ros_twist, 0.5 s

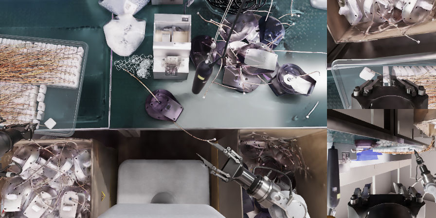R 235 -126 122, 58 82 0, -82 58 0, 50. L 320 454 30, 42 -3 -91, 8 100 0, 13. Camera 177 0 951, 22 0 -98, 1 -100 0

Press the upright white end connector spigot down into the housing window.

right_twist: {linear: {x: 0.000, y: 0.000, z: 0.000}, angular: {x: 0.00, y: 0.00, z: 0.00}}
right_gripper: {position: 0.050}
left_twist: {linear: {x: -0.003, y: -0.007, z: 0.051}, angular: {x: 0.00, y: 0.00, z: 0.00}}
left_gripper: {position: 0.000}
